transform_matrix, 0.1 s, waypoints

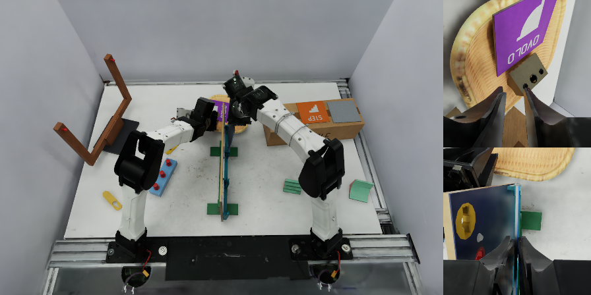R 407 -28 178, 54 15 -83, -3 -98 -20, 3. L 506 42 69, 73 -10 -68, 67 -12 73, 21. Camera -161 5 959, 51 1 -86, -1 -100 -2
right matrix: 0.841 -0.030 0.541 0.407 -0.131 -0.980 0.150 -0.028 0.525 -0.197 -0.828 0.178; gripper: 0.003
left matrix: 0.154 0.671 0.725 0.506 0.988 -0.122 -0.097 0.042 0.024 0.731 -0.682 0.069; gripper: 0.021

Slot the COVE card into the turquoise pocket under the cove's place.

right matrix: 0.862 -0.035 0.506 0.395 -0.129 -0.980 0.152 -0.024 0.490 -0.197 -0.849 0.156; gripper: 0.000
left matrix: 0.153 0.672 0.724 0.505 0.988 -0.122 -0.095 0.043 0.024 0.730 -0.683 0.069; gripper: 0.022
